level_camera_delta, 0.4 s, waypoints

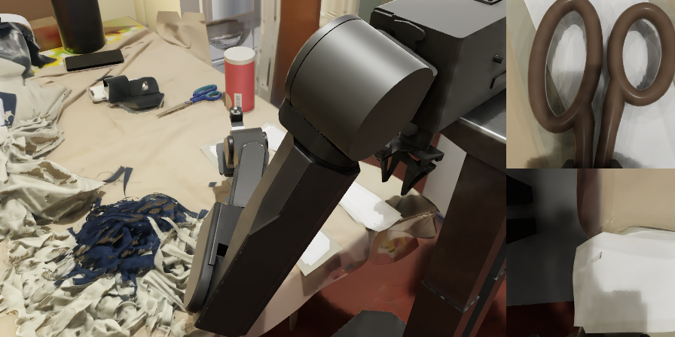R 274 625 717, -21 97 -15, -59 0 81, 44. L -33 695 851, -13 81 58, 98 1 20, 16. Camera 735, 0 63 77, 100 0 0

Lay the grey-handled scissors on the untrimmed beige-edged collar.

R500500500500500500501 L528503500505501499484
